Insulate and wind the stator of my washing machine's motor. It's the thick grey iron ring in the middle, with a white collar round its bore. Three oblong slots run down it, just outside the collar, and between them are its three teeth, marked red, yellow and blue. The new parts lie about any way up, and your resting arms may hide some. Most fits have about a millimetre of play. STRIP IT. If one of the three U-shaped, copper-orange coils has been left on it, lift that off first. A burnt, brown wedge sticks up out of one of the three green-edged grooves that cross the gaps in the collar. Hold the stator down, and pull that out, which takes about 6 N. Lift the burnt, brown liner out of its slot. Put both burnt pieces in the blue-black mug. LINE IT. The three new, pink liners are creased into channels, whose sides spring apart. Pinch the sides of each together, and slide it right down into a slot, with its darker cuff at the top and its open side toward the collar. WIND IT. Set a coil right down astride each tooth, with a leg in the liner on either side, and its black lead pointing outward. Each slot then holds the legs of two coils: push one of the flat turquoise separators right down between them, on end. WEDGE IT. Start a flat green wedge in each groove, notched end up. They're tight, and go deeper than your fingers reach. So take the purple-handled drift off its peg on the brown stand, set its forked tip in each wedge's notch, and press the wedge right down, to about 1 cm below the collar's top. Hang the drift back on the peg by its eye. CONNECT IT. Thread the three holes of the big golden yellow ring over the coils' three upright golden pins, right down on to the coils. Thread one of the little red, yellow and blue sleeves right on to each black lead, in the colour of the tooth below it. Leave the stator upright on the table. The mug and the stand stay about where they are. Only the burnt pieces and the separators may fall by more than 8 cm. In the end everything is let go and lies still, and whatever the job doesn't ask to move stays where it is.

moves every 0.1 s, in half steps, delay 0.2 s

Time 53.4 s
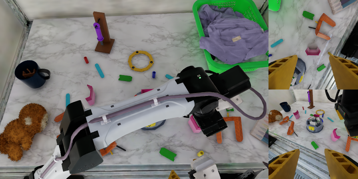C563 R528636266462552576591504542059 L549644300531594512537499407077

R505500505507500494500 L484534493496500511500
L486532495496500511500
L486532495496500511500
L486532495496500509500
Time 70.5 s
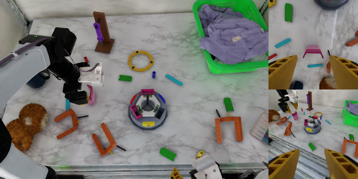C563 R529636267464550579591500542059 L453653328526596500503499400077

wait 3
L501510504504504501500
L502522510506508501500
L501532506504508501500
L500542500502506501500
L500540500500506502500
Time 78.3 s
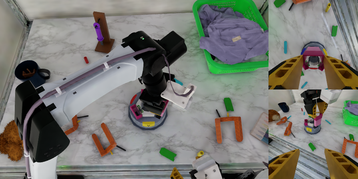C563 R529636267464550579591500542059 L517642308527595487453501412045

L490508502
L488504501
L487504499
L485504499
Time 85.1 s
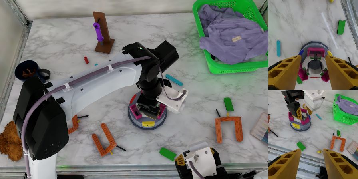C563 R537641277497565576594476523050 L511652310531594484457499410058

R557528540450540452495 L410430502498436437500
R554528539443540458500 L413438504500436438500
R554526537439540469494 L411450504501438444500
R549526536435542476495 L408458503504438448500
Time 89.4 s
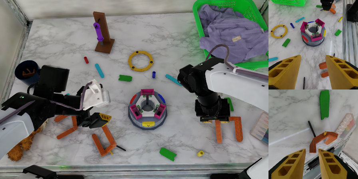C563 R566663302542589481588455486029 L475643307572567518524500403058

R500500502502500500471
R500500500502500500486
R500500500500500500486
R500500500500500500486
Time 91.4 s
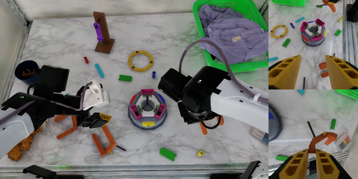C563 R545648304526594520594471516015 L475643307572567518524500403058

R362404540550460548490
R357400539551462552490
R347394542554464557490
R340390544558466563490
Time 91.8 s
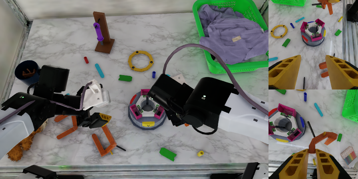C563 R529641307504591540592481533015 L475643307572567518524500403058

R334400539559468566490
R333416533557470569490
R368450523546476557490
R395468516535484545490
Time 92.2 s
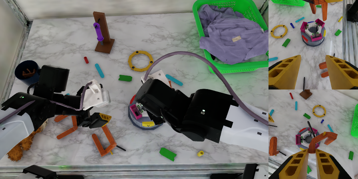C563 R507634311474577558588494548015 L475643307572567518524500403058

R427476515524490533490
R445486513518494525490
R458484512513496520490
R463478509512496518490
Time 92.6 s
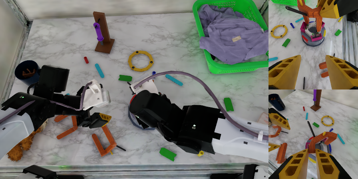C563 R499636312463568563585498552015 L475643307572567518524500403058

R467474510510496516490
R469474507509496514490
R469474507509496514490
R469474507508496515490
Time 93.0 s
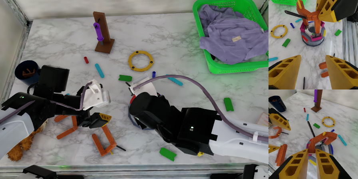C563 R499637312462567564585498552015 L475643307572567518524500403058

R472474504508496515490
R476478503507498511490
R482482502504498509490
R488488501503498505490
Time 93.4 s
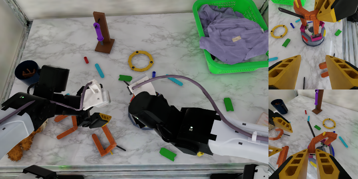C563 R496635313458563565585500553015 L475643307572567518524500403058

R495492503
R498496500
hold
hold
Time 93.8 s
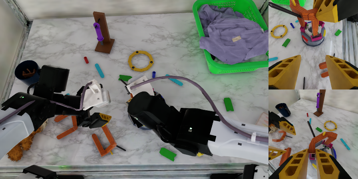C563 R495634313457561566584501554015 L475643307572567518524500403058

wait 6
R499510502498502499490
R497520505497502497490
R493528506497502495490
R492534508496502493490
R494522508
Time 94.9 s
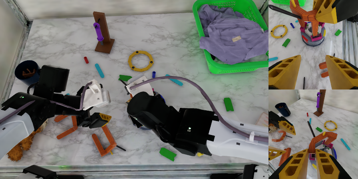C563 R495636313458563565584500554015 L475643307572567518524500403058

R496508507
R497496507
R497496507
R497496507
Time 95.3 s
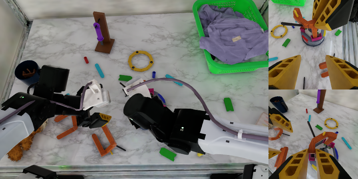C563 R494639313459564565584498554015 L475643307572567518524500403058

R497496505
R497496503
R496496501
R496496501
R499494502
R499494502
R498494500
R498494500
R498496500
hold
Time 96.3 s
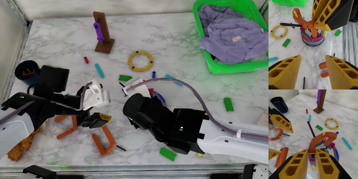C563 R494639314459564565584499554015 L475643307572567518524500403058

hold
R496500501504502509490
R493504504509502514490
R495522503510502516490
R500546500509502514490
R505562497506502509490
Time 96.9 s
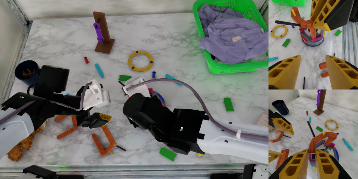C563 R493639315457561567585501553015 L475643307572567518524500403058

R507574496
R509574494502500500490
R514572491499500496490
R512550491
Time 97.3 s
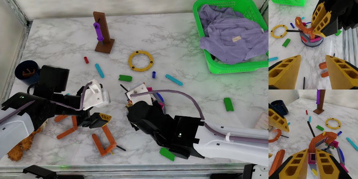C563 R493648315456558568585502553015 L475643307572567518524500403058

R515534492
R512524491
R514524491
R514524491499500494515
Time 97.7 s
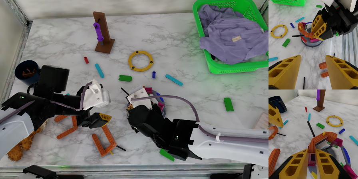C563 R493651315456558568585502553015 L475643307572567518524500403058

R514524491499500496515
R514522491499500494513
R512520491499500494500
R507512494
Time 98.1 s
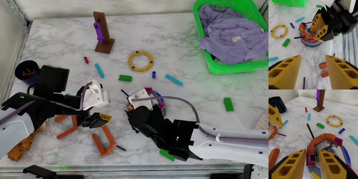C563 R494653314456558569585502553029 L475643307572567518524500403058

R505510497
R506510499
R506510499
R505508497
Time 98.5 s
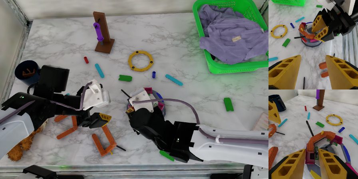C563 R494653314456558569585502553029 L475643307572567518524500403058

R506508499
R505508497
R505508497
R505508497
R506508499
R503508497
R503508497
R503508497
R503508497
R503508497
R503508497 L491500496489488507500
R503508497 L483498490478476511500
R512498491497500495500 L461486480463448525500
R519488485496502493500 L445466476452426534500
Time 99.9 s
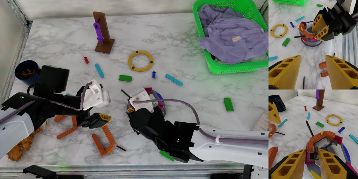C563 R494653314456558569585502552029 L474644306570570517528496404058

R525464474496500491500 L440436479459412536500
R527442467496498491500 L436426480465404537500
R492414467500482484500 L433430477473402535500
R451388474504466481500 L429432478479400532500
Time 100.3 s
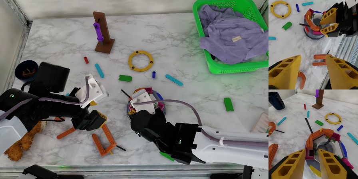C563 R498653310460562567585498553029 L468637304550583523559486421058

R404352485509454486500 L426428480492400527500
R384340488510446489500 L426424482502402524500
R391374492513434478500 L428418484514406517500
R406410493517424467500 L429414486524408513500
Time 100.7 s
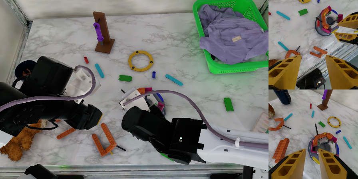C563 R489636307456566561575489565029 L462628300526591531588491452058

R441444493514440474500 L439436494521430510500
R464458496509460488500 L451458501518450506500
R479462499506476499500 L463474509513468503500
R478460501505484505500 L476474514514480499500
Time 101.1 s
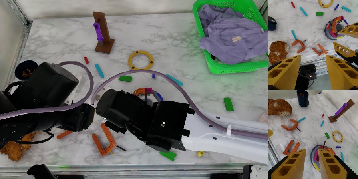C563 R480630306453571552552475582029 L456620297508591540598500481058

R472452504505488513500 L484474512514488499500
R471444509506492517500 L488474511512490499500
R474448510506494517500 L492476508512494497500
R480460511506498515500 L493482506508496498500
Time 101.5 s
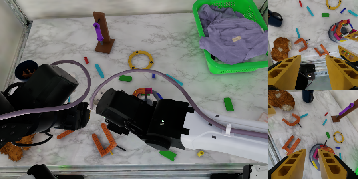C563 R479630305452574548545474585029 L454619298504590544599501488058

R488472509505500511500 L496494501
R491480506502502510500
R495484503502502508500
R497486503501502506500
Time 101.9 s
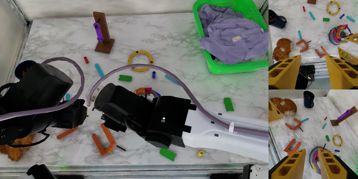C563 R477627306449571548545474586029 L453617299504588547600500491058

R499490502
R500492500
R502494500
R502494500
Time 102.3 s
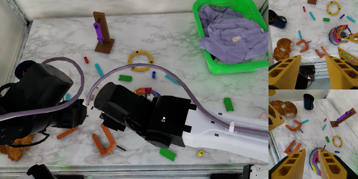C563 R476626306447570549545475585029 L453617299504588547600500491058

R502496500
R502496500
R502496500
R502496500
R502496500
R502496500
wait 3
L500500500
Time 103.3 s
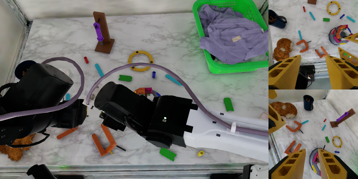C563 R476625306447569549546475585029 L453617299504588547600500491058

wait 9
R500500500
hold
hold
hold
R502504500
R502504500
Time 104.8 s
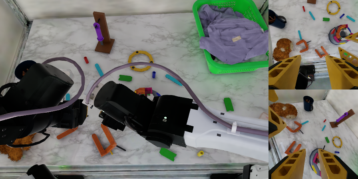C563 R476625306447569549546475585029 L454617299504588547599500490058

R502504500
R502504500
R502504500
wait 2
L494502510501500498500
L490504521503500497500
L473506551511498493500
L463508578520500489500
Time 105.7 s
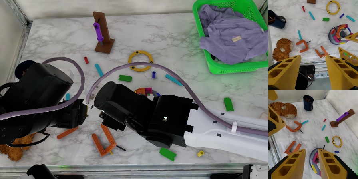C563 R476625306447569549546475585029 L452617300504589546600501490058

R503516495491512496500 L444512601530502489500
R505532486482522492500 L438510613539506491500
R508564472471548482500 L437512607538508497500
R508602453463570472500 L436516597537508502500
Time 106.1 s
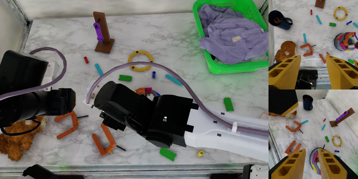C563 R477624306448570550549476584029 L442620309502587550600499499058

R492626438466576467500 L454512576531508503500
R487630435476580467500 L468508559525508502500
R487622445489566470500 L490496543521510501500
R490616455498552474500 L499494533516508500500
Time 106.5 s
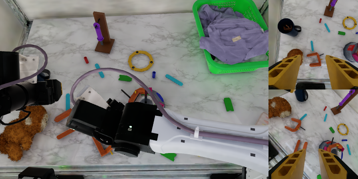C563 R471635298471582550571484568029 L429625320499581558600500501058

R516600482501534477500 L504496526514506499500
R530586503502522481500 L503500520510502498500
R531558511503514485500 L502502518510502498500
R530550505503508485500 L502502518510500498500
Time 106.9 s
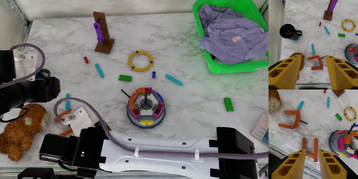C563 R466647291485584552582481554029 L429624322500579561600501498058

R526544506503506485500 L502500516508500498500
R526544504502504483500 L501494512508500498500
R524544505502502483500 L500492510506500499500
R525544502500502484500 L499496504
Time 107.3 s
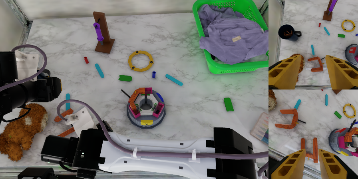C563 R467648292486584553583481552029 L429625323501578563600500498058

R523542503500502484500
R517534502499500488500
R509518502501500494500
R504504501
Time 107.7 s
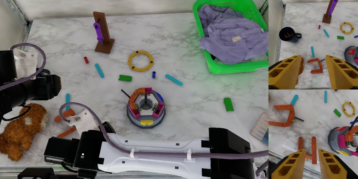C563 R469653292491584553583477551029 L429624324502576564600500498058

R499496502
R499496502
hold
hold
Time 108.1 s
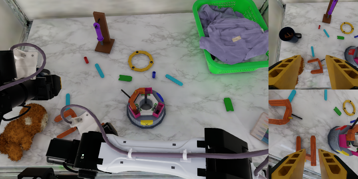C563 R470654292492584553583475551029 L429624324502576564600500498058

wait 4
R497506503
R496514507500498502500
R498526511
R502536510
R504532507502498500500
R501528504
R497514503
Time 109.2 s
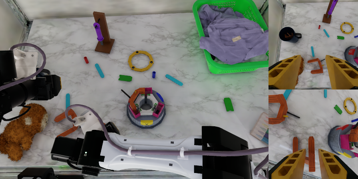C563 R472659294494584553583474550029 L429624324502576564600500498058

R494508501
R492500502
R494498501
R496500501
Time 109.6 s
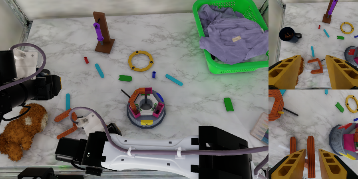C563 R472661294494584554583474550029 L429624324502576564600500498058

hold
R498500500500498500471
R498498500500498500471
R498498500500498500486
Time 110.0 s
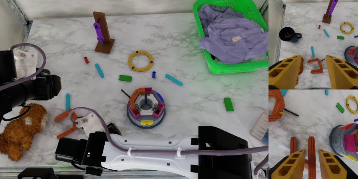C563 R472661294493584554582474551015 L429624324502577564600500498058

R498498500500500500486
R500498500500500500486
hold
hold
